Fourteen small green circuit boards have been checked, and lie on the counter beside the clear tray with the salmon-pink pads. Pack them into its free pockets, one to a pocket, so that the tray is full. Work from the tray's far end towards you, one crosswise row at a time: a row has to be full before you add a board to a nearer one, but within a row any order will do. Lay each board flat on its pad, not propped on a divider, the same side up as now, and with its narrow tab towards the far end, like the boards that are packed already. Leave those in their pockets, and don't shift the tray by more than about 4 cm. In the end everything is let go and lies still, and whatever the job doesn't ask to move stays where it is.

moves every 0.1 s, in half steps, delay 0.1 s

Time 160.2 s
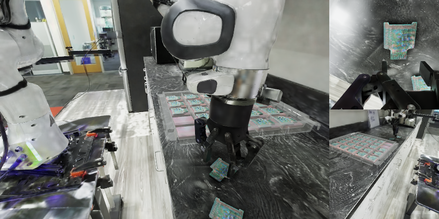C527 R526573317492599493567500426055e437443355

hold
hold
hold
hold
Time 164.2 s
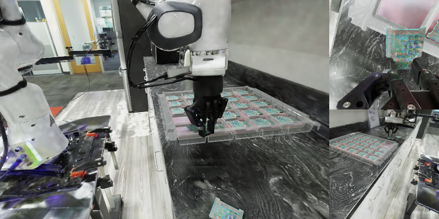C527 R526569346504600493582500557029e427436359

R488484562496382495490
R489486564498382496490
R491494561498392496490
R493500558499400497490
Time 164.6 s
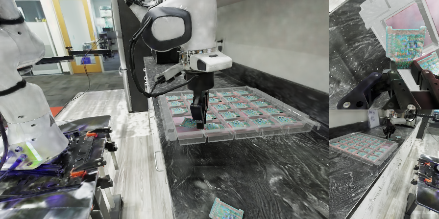C527 R525569357509600496534500594029e424435360

R494506542499422497490
R497512529499442497490
R501508513499466497490
R505504503499482497490
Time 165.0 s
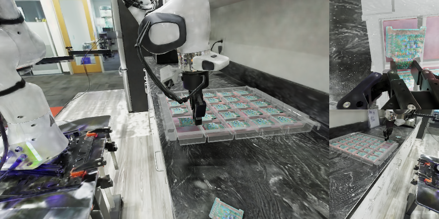C527 R523571364510600500495500600029e424435360

R507500497499492497490
R508498498
R508496498
R506498499
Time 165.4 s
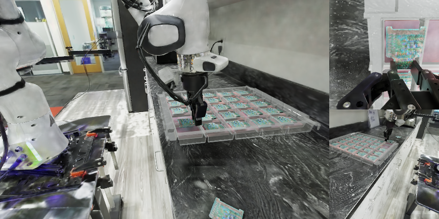C527 R523571364510599501489500599029e424435360

R506498499
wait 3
R500516500
R497534501
R496542499499500502490
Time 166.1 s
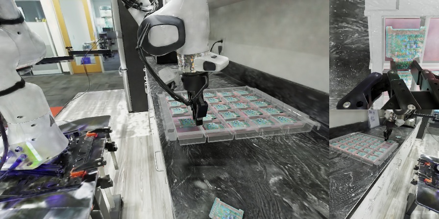C527 R524572364511599501489500599029e425436360

R493544500
R496530499
R497514498
R498504496
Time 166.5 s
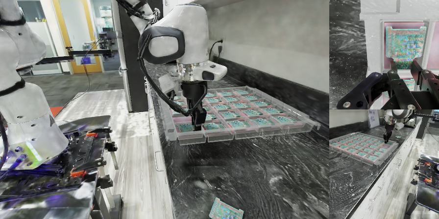C527 R523578365510599501489500599029e428437360

R499498497
R499498497
R499498497
R499498497
R499498497
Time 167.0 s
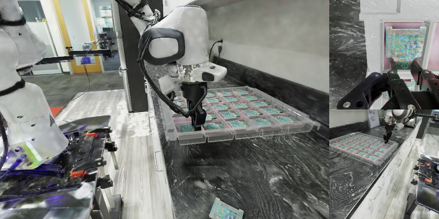C527 R523578365510599501489500599029e429437360

R499498497499502502514
R499496497499504502507
R498496499499504502507
R500496500
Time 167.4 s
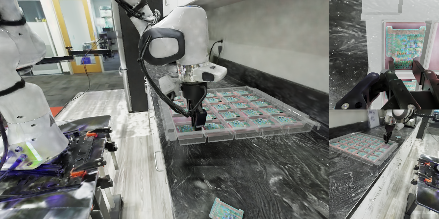C527 R523578364510599501489500599035e429437360

R499476502
R496454502
R494440501
R494432501
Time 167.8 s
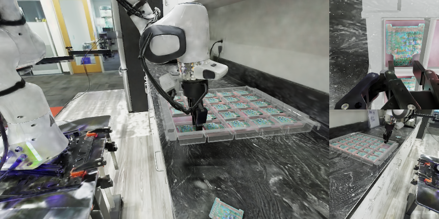C527 R524575364510599500489501599036e427436360

R492442487502510501519
R489458476502522501519
R486476448502548501517
R484490422503568502507
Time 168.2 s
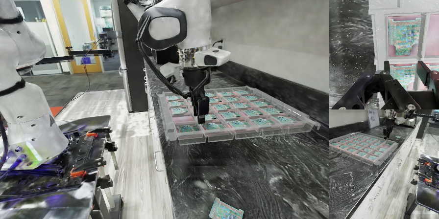C527 R525567361511599499500501600055e422434360

R481498394502590504500
R479500376501604503500
R481498365501614503500
R485498363502618501500
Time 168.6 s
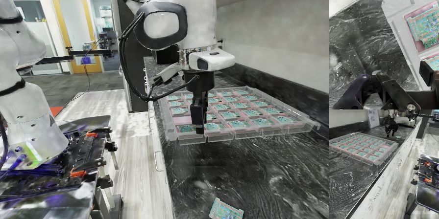C527 R523567345510599495542501591055e422434358

R489498364502620501500
R492502363502620501500
R495506362502622504500
R496510364502622504500
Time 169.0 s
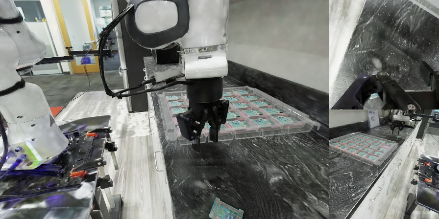C527 R520565324506599490587499549055e422434354

R499516363502622504500
R501520364502622504500
R505532376503612502500
R507540387503604502500
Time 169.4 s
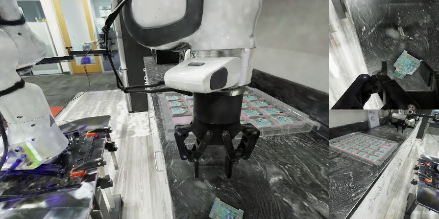C527 R518565302500599488599499488055e427437351

R509552417505580503500
R511558440505560503500
R513548470506536502500
R512534489506520502500
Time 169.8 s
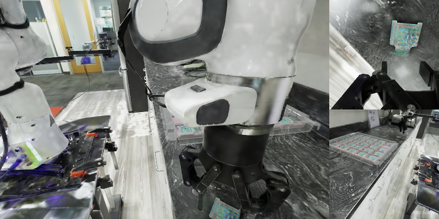C527 R518570288495599489586499450055e434442348

R510520499506510502500
R507510504506506502500
R506508506506504502500
R503508507506502502500
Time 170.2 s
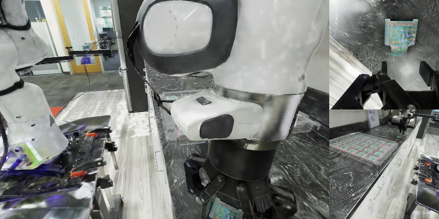C527 R519572287494599489583499445055e437444347

R502510504
R502510504
R502508501
R502504501
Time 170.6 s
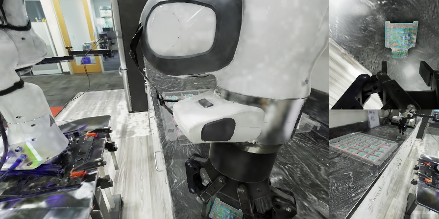C527 R519573287493599491582501443055e438445347

hold
hold
hold
hold
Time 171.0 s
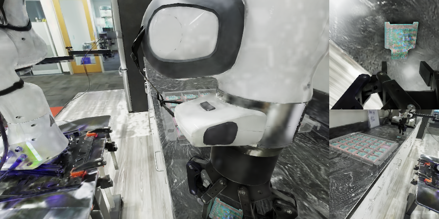C527 R519574287493599492583501444055e439445347

hold
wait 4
R499520502
R501544503
R500554500
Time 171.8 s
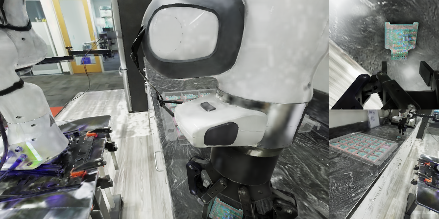C527 R519574287493599492583501444055e439446347

R501560498
R503544495
R504528493
R506514494
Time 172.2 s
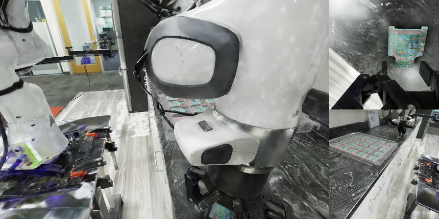C527 R518581288492599493583503444055e442448346

R506506494
R506506494
R503506495
R499506497
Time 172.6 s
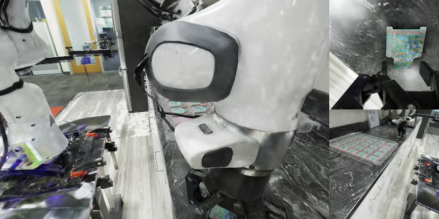C527 R519581287493599492583501444055e442448346

R498506499
R497504501500500500460
R499500502500500500460
R499498502500500500460
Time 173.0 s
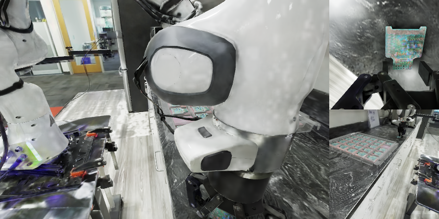C527 R519582287494599492583501444048e443449346

R496498502500500500460
R493500503502500501467
R493500503502500501470
R493472503502500501470
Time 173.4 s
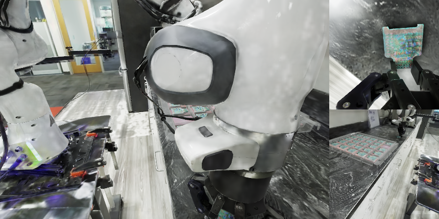C527 R520581287494599491583500444030e442448346

R493446503502500501470
R494422520502490501490
R494404534499478502490
R493410572499452502490
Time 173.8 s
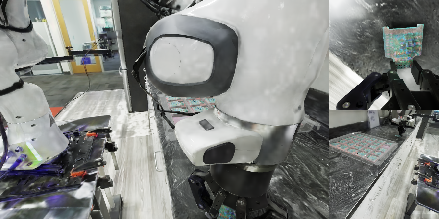C527 R521578288495600492584500446030e440447346

R490426606498432503490
R486452644498408503490
R485468665498394503490
R487478673497384501490
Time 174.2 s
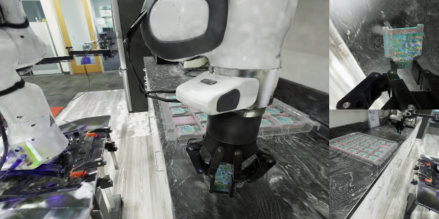C527 R522569306498600491599501486030e432440351

R486482670497380498490
R488482667497378498490
R489480663495378497490
R493480660495378497490
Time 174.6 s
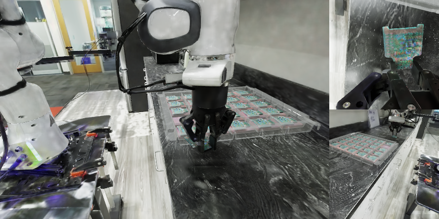C527 R522569331503600492592501540030e426436356

R493480660496376495490
R495482660496376495490
R498486659498378496490
R499494648498388496490
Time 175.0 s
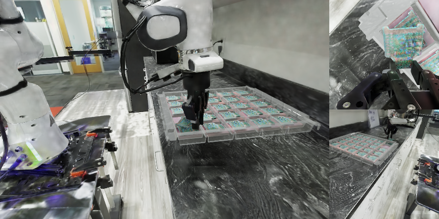C527 R522569358508600495549500587030e422434361

R502500635498398496490
R502508602499420497490
R505516575499440497490
R510514540499464497490
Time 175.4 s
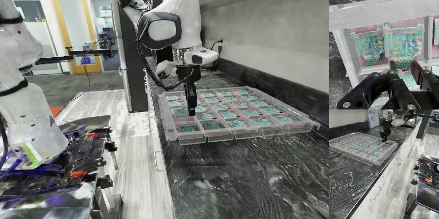C527 R521570378510599500501500600030e422434364

R511512517499482497490
R511506505499492497490
R513500502
R512496500
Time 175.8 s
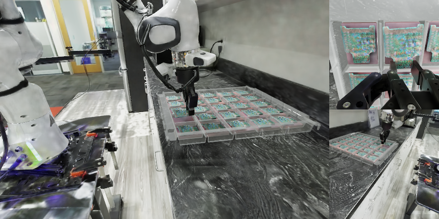C527 R520572382510599501489500599030e423435365

R512496500
R511496502
R509498501
R507498500
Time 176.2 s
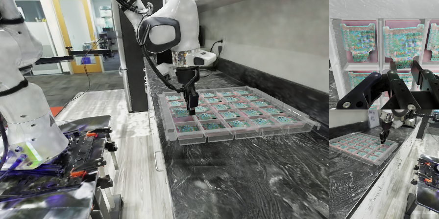C527 R521571382511599501489500599030e423435365

R506498499
hold
hold
hold
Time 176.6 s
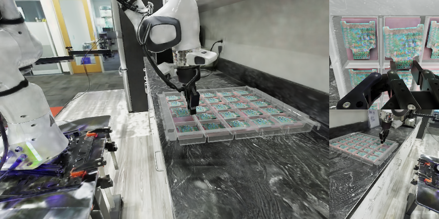C527 R522571382512599501489500599030e424435365

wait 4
R500500500494510501490
R500500500492518502490
R500504500492518502490
R497508501493514503490
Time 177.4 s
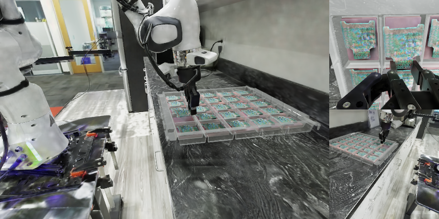C527 R522571382512599498493502600030e424435365

R496520499496510502490
R493530496496508502490
R493534496496506502490
R497534498
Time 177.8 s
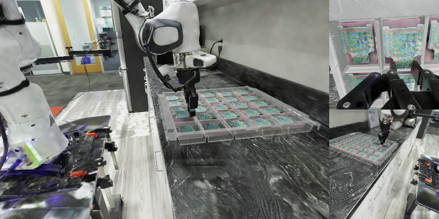C527 R521574382510599497495504600030e426436366

R500524500
R504514501
R504504501
R504500501
